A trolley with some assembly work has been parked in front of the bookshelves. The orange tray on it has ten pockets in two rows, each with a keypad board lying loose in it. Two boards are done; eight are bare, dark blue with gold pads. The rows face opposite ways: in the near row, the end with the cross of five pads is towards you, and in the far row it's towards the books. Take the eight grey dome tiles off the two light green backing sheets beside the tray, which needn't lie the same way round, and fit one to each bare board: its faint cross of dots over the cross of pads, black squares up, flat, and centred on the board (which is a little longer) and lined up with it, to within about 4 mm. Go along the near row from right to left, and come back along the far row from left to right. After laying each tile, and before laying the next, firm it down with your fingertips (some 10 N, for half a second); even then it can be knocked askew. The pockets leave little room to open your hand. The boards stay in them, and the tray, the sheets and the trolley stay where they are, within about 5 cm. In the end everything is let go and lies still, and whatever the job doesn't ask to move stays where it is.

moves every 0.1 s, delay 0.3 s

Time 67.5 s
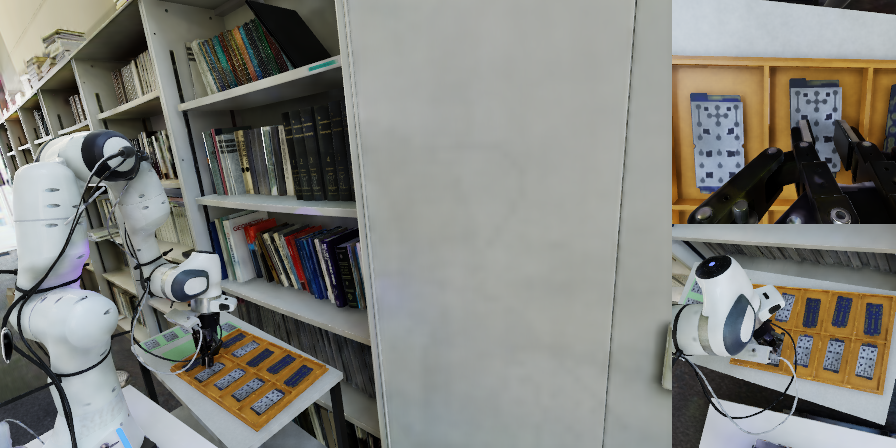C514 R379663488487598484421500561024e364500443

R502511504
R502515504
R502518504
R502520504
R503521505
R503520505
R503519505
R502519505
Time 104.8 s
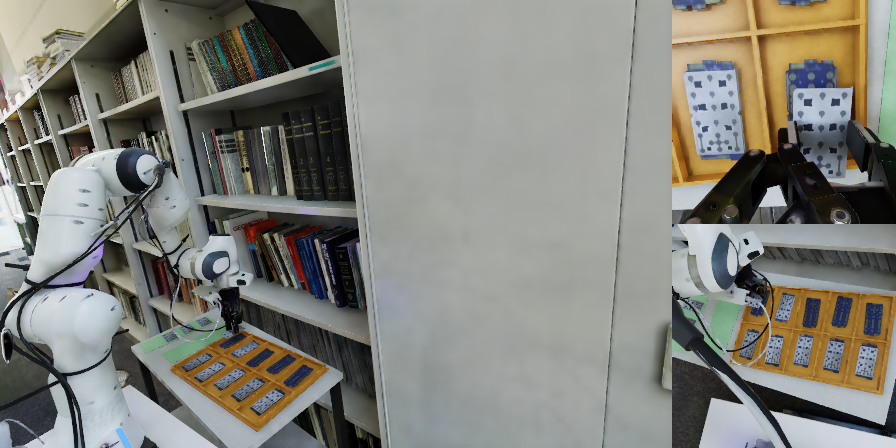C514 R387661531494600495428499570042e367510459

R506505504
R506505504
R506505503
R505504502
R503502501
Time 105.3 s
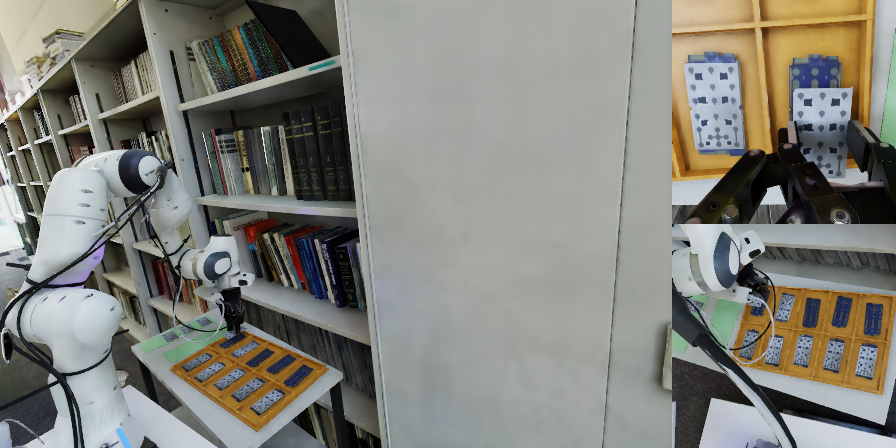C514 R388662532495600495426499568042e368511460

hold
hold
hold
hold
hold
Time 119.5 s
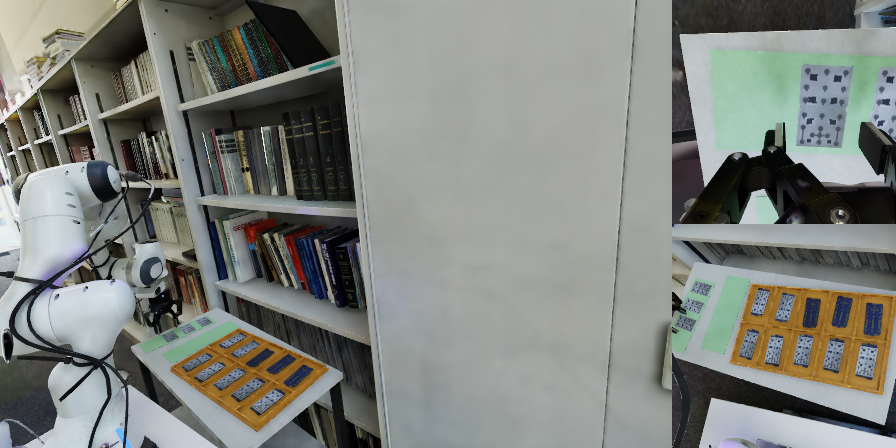C514 R320663549495600503572502570060e333516465

R500517513502503500500
R499517512503502501500
R499515512503502501500
R499514511503502501500
R498512511
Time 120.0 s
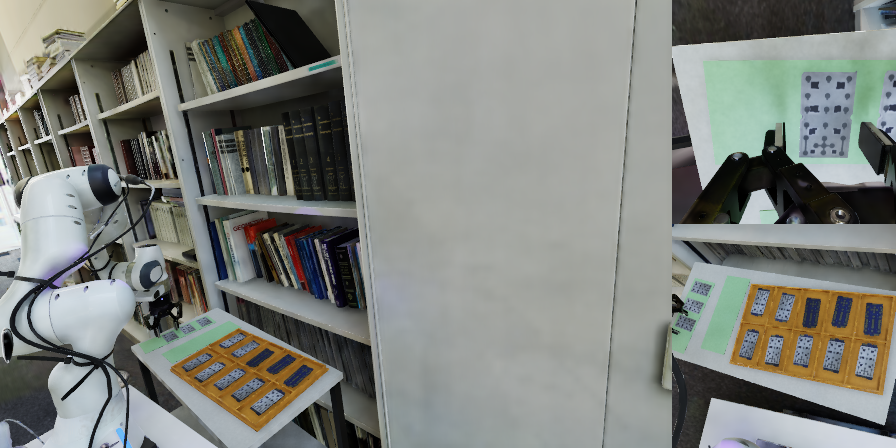C514 R319666549495600503574502567060e332518467

R498511511
R497510511
R497510511
R497509509
R498507506
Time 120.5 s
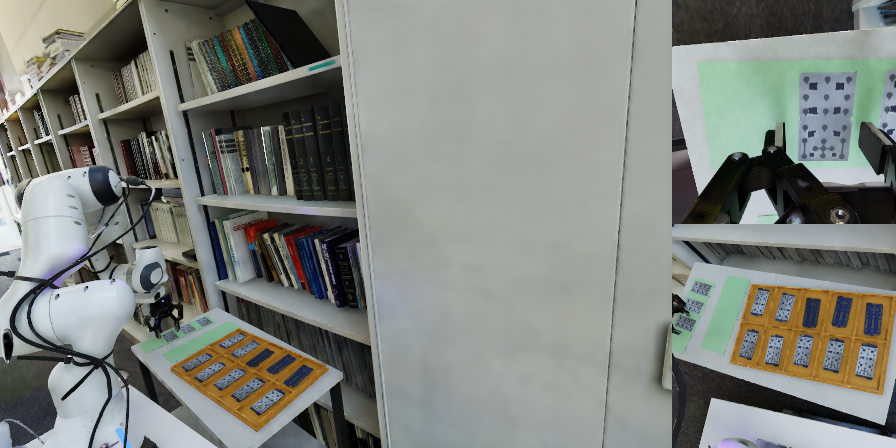C514 R319668550495600503575501566060e331519468

R499504503
hold
hold
R501497500
R501497499
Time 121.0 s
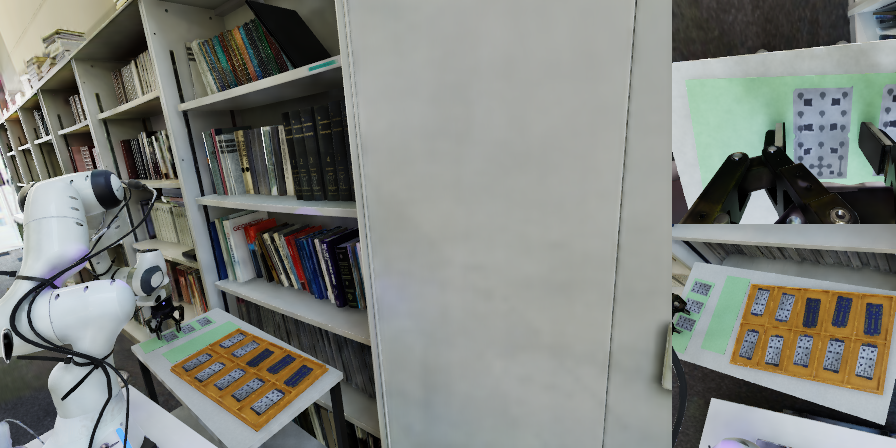C514 R319670552495600505576500565060e331521470

R501498498
R500498498
R500498498
R499498498
R500498498
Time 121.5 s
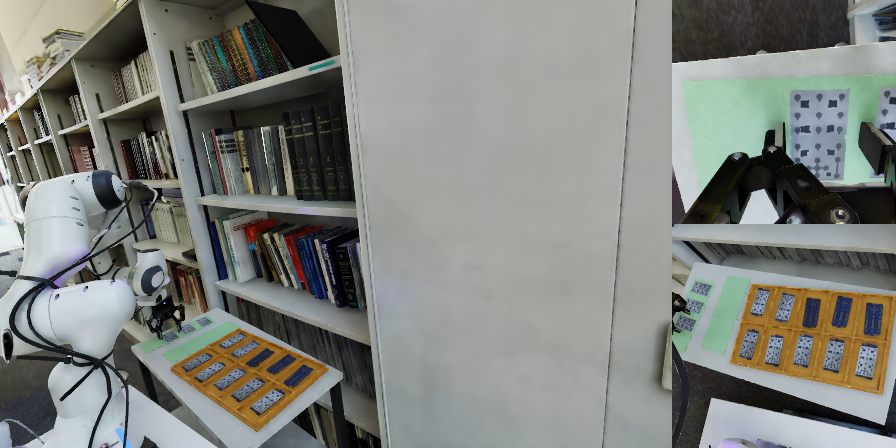C514 R319671553495600506575500566060e331521470

R500498498
R500498498
R500498498
R500499497
R501499497
R501500497
R500500498
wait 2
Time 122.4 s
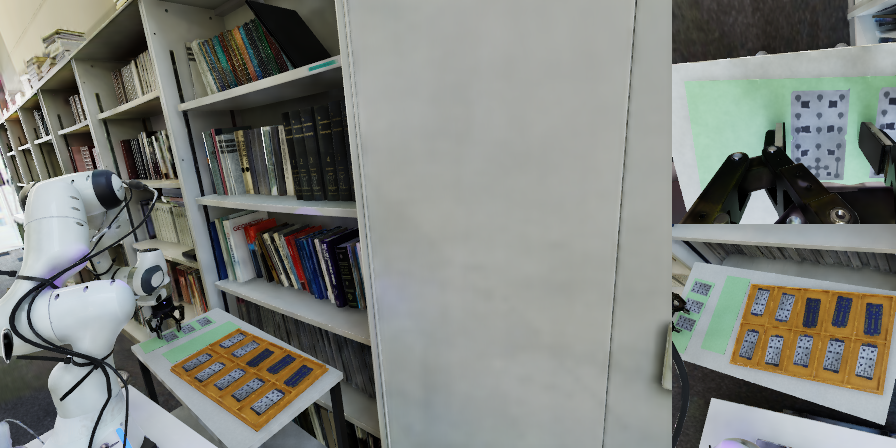C514 R319670553494600506575500566060e331521470

hold
R500500499500500500471
R500500499500500500471
R500500499500500500473
R500500500500500500484
R500501500499500500488
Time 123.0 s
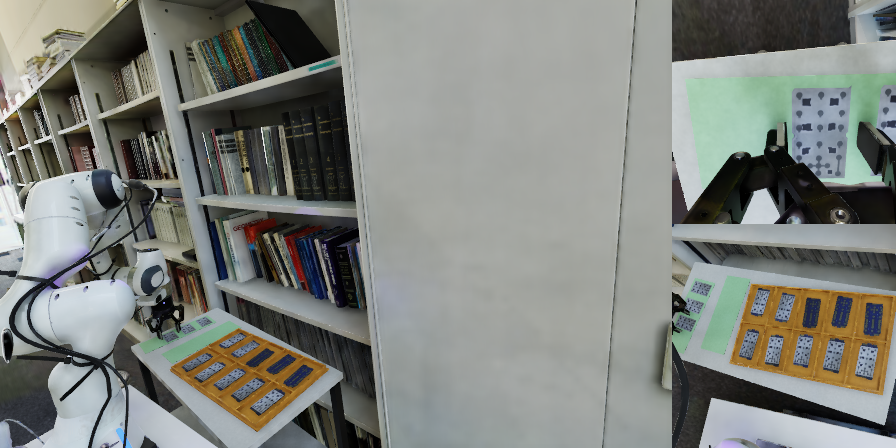C514 R319670552494600506575501566052e331521470

R500501500500500500488
R500500500500500500488
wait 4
R500490500
R500480501
R505471498500494500490
R511467493499488499490
R524470487499483499490
R534475482499480498490
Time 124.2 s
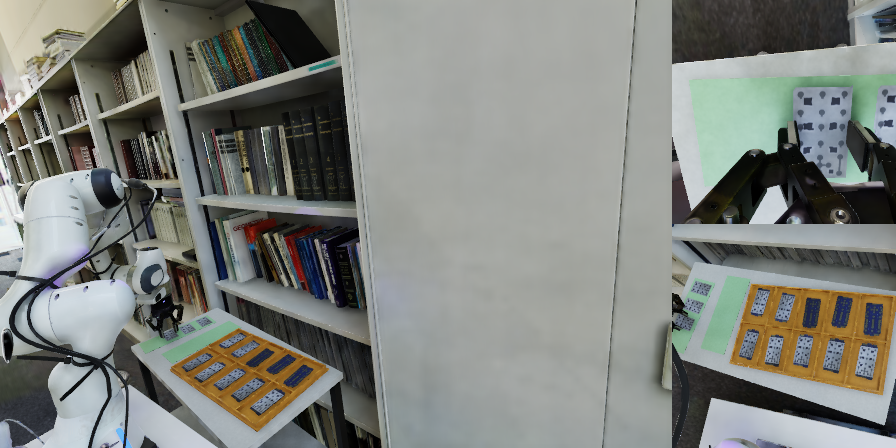C514 R318668553494600506575501566042e332520469

R543483478499479498490
R546489475499479498490
R545494474499479498490
R544496474500478499490
R543497475500478499490
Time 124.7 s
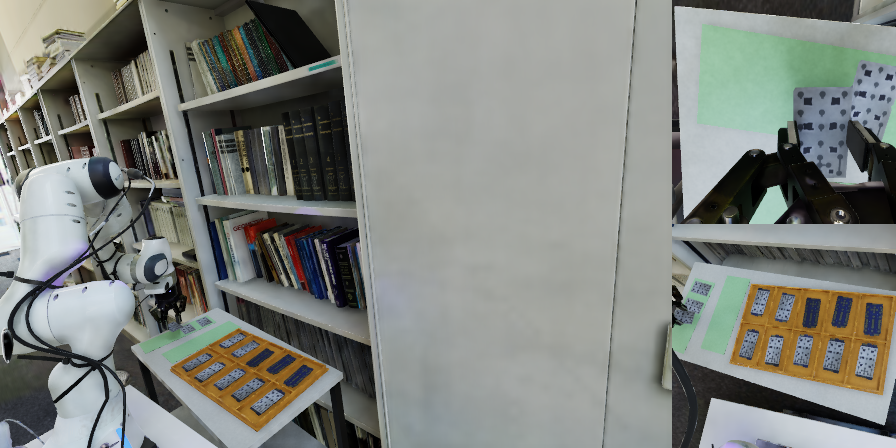C514 R327659549492600505560501580042e338513463

R543497477501478499490
R543496478501479499490
R543496479501479498490
R543497480502479498490
R543497480502478498490
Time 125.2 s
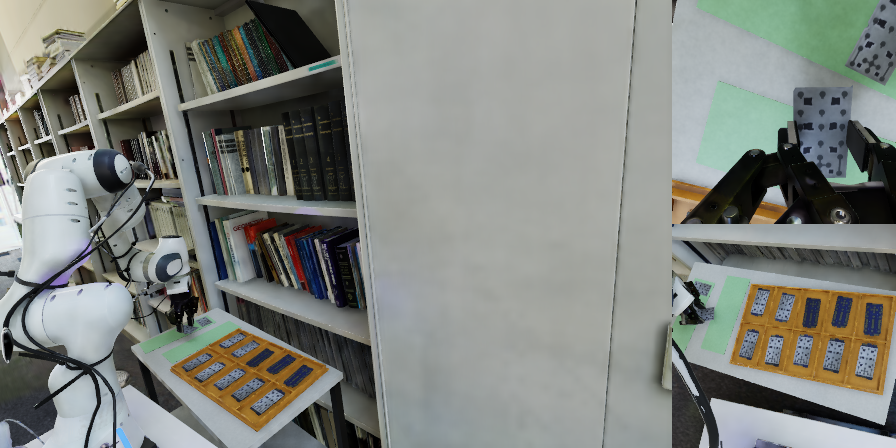C514 R342659541491600501540502592042e345509460

R543497480502478499490
R544497480502478498490
R544497480502479498490
R544497480501479498490
R543497480501478498490
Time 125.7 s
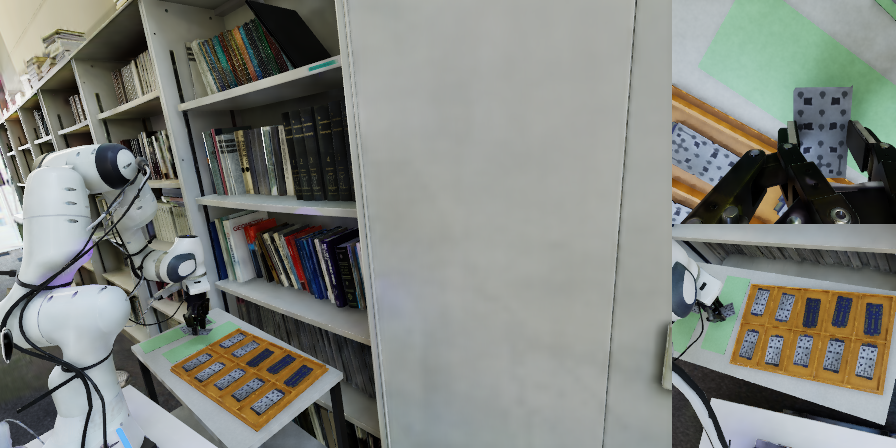C514 R359658532490600499512502599042e353506457

R543498480501478498490
R543498479501478498490
R543498479501478499490
R544497479500478499490
R544497479500478499490
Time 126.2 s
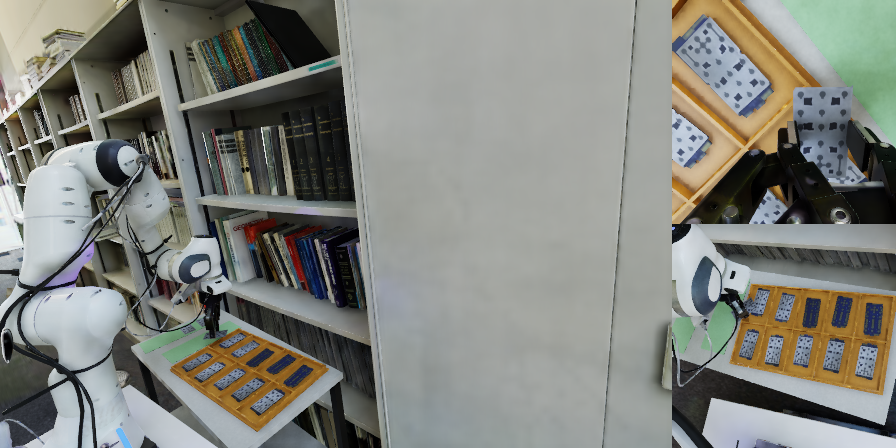C514 R375658524491600498487501599042e359505454

R543497479500478498490
R543497478499478498490
R543497478499479499490
R544497478499479499490
R546498477499479499490
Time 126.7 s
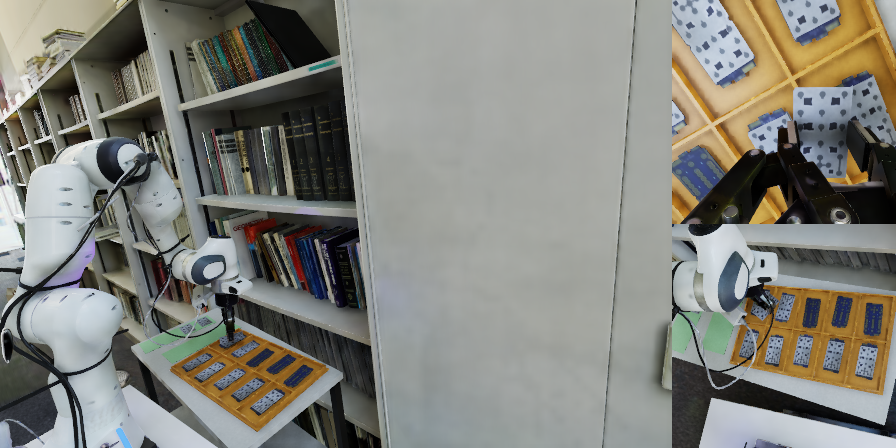C514 R390658517491600497464499593042e365504451

R545499479499479498490
R534499484499484498490
R530501488498486499490
R526504490498487499490
R525505491498488499490
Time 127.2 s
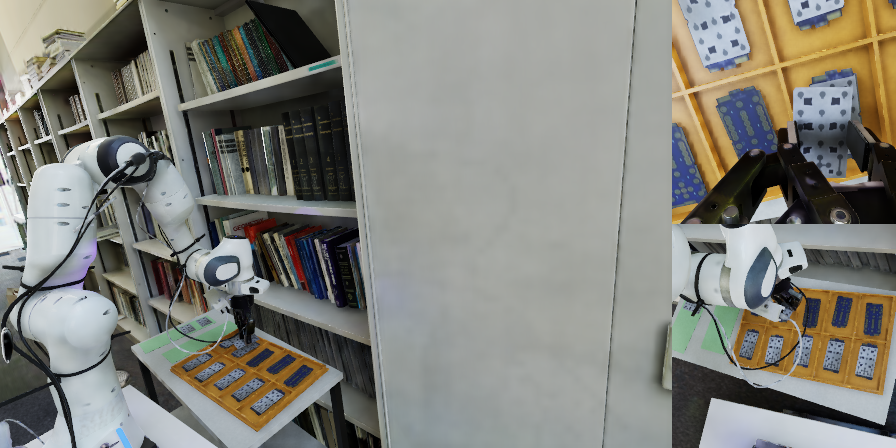C514 R405658509492600496441498581042e370504449

R525506493498489499490
R521506496498492498490
R519508498498492498490
R517509499498492498490
R517510499498492499490
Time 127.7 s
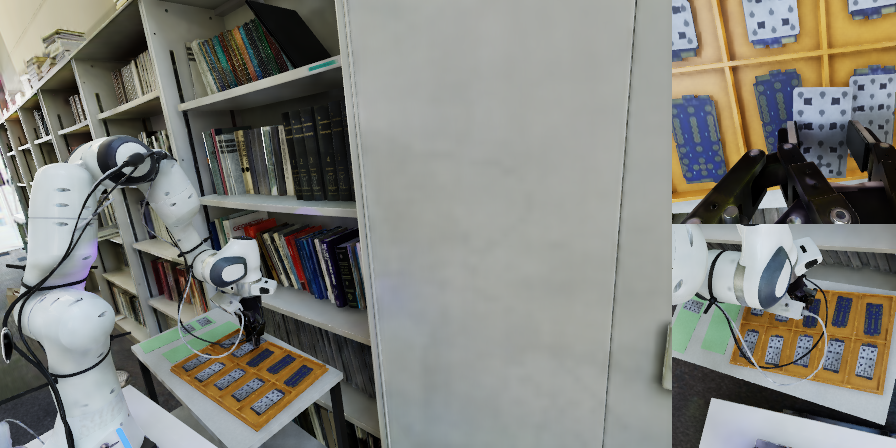C514 R412659504493600496429498571042e373504448

R519510499499492498490
R519511499499492498490
R519511499499492498490
R517509501499494498490
R515507503499496498490
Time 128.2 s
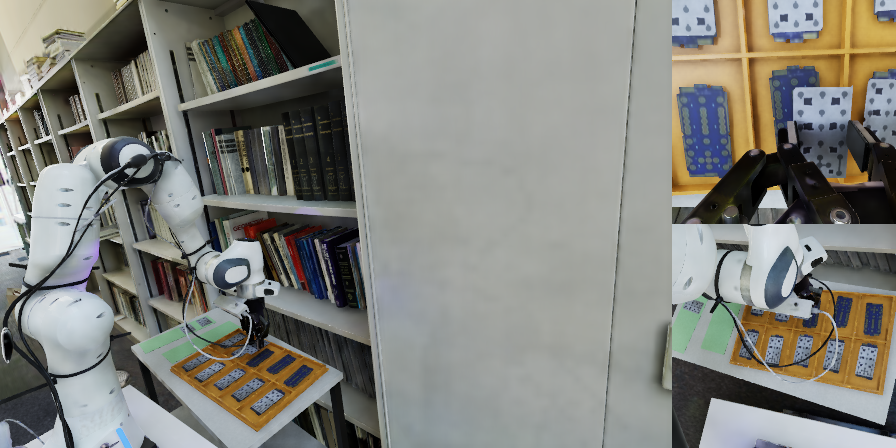C514 R414660503493600495424498566042e374505448

R513506504500497498490
R511505505500498498490
R511505504500498498490
R511505505500498497490
R509505504
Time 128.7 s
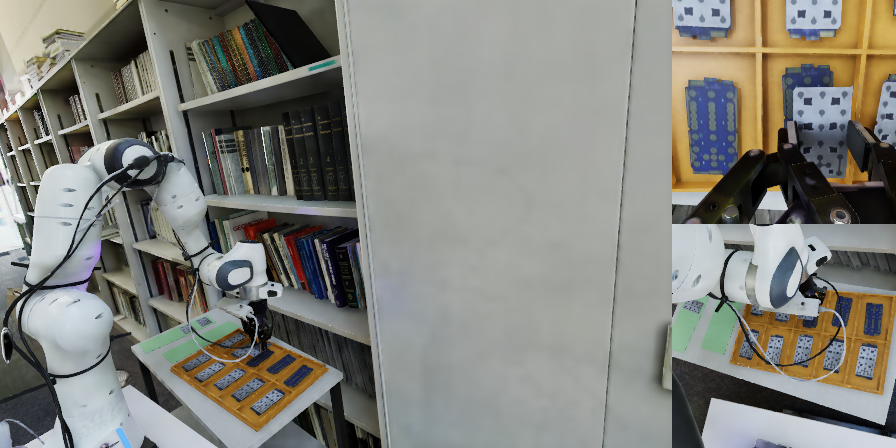C514 R416661501493600494421498561042e376506449

R507504503
R504503502
R502501501
hold
hold
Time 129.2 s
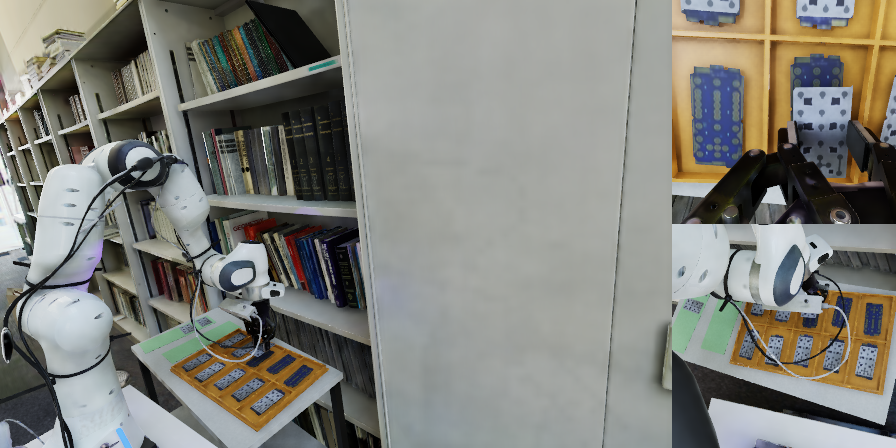C514 R419663502495600493419500559042e377507450

hold
hold
hold
hold
hold
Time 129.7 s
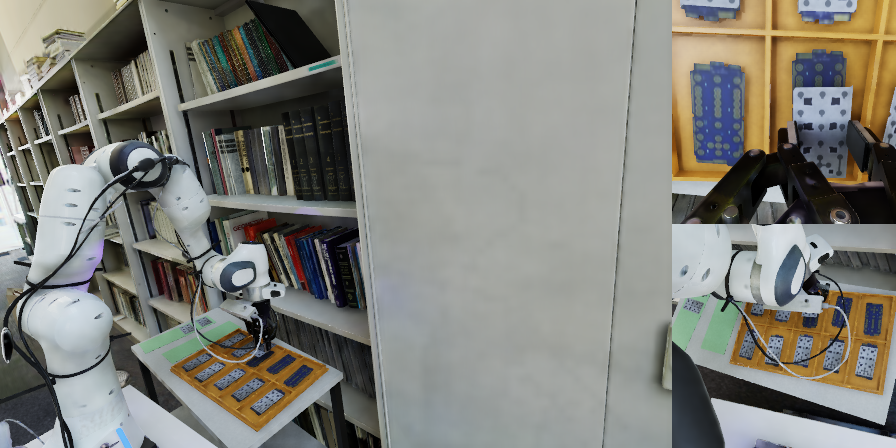C514 R419663502496600494420500560042e377507450

hold
hold
hold
hold
hold
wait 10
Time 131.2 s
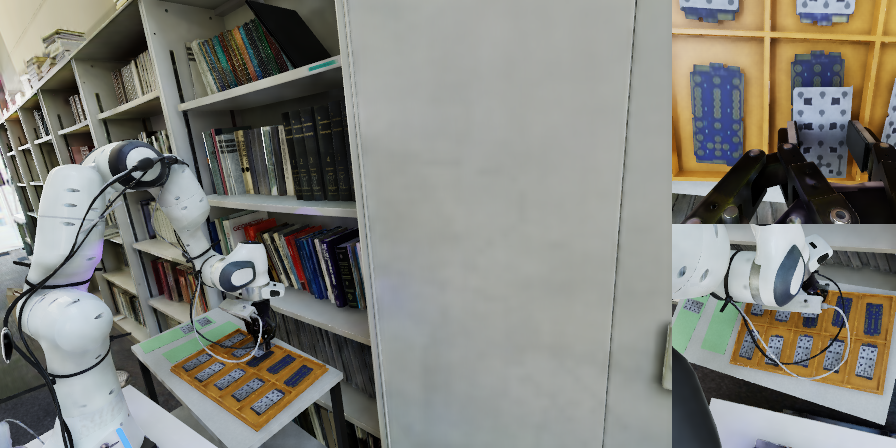C514 R419663502496600494420500560042e377507450

R497502497
R495504494
R495504494
R495505494
R496506495
R496506496
R497508497
R498509499
R499509500
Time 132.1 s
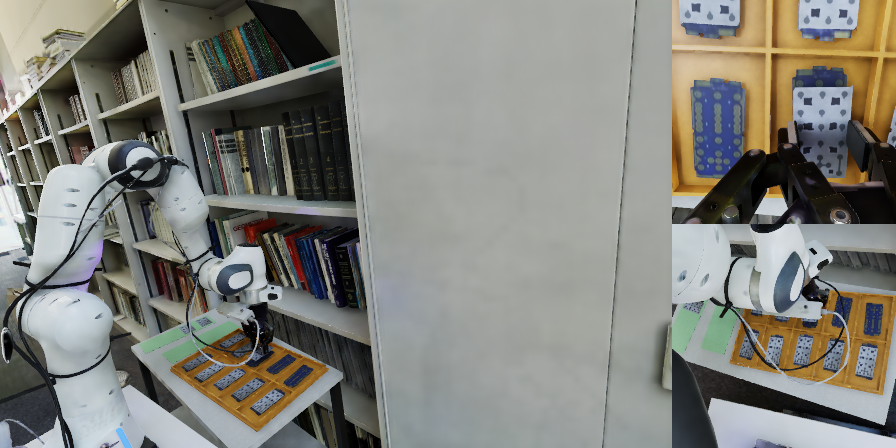C514 R417664500496600493420501560042e377507450

R500510502
R500509503
R500508503
R500508503
R500507503
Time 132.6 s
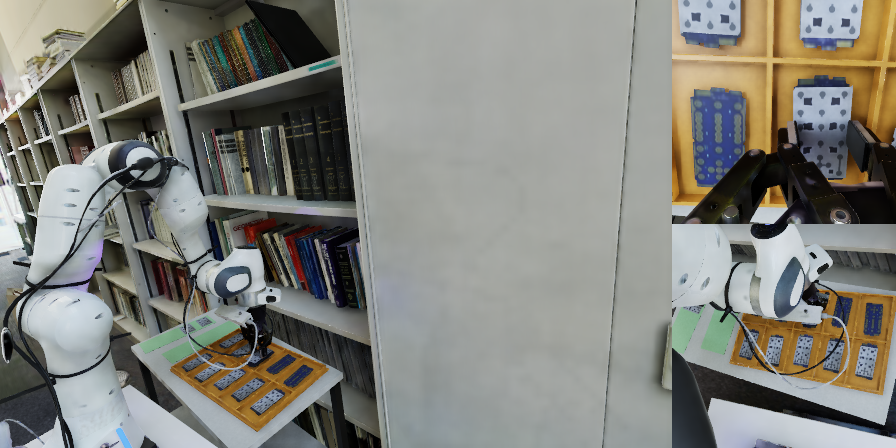C514 R417665498496600493420501560042e377507450

R500507503
R500506503
R500505504
R500503504
R501501504
